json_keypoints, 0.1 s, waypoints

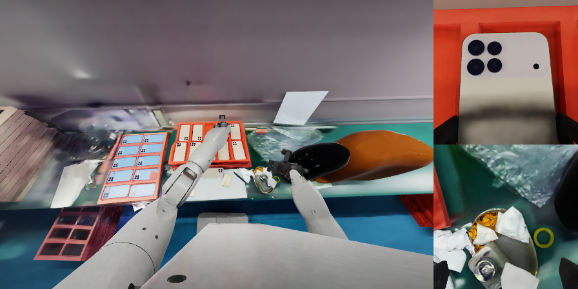R 411 -297 240, 46 -12 -88, -26 -96 0, 89. L 746 23 156, 56 3 -83, 2 -100 -2, 79. Base. Head 0 60. Camera 161 58 928, 51 0 -86, 0 -100 0
{"right": {"points": [355.6, -282.2, 345.9, 424.9, -244.4, 240.3, 396.2, -349.7, 240.2]}, "left": {"points": [679.0, 19.6, 255.8, 746.4, -26.5, 155.0, 744.8, 72.2, 157.1]}, "base": [0.0, 0.0, 0.000], "head": [0.000, 1.046]}

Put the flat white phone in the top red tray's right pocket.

{"right": {"points": [354.6, -282.6, 345.4, 424.8, -244.7, 240.4, 396.5, -350.2, 240.2]}, "left": {"points": [679.7, 15.5, 258.4, 747.0, -22.6, 157.8, 745.7, 60.2, 159.6]}}
